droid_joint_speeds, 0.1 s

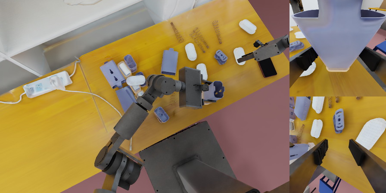R joints 108 -55 -73 -103 54 110 12, 425 -399 88, 20 49 -85, 17 -87 -46, 45. L joints 39 102 -38 -46 -85 62 67, 338 -177 106, -40 -81 -44, -90 43 2, 75. Camera 303 173 868, 18 -9 -98, -41 -91 1

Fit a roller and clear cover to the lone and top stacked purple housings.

[0.00, 0.00, 0.00, 0.00, 0.00, 0.00, 0.00, 0.55, 0.01, 0.04, 0.01, 0.19, -0.07, -0.03, 0.18, 0.64]
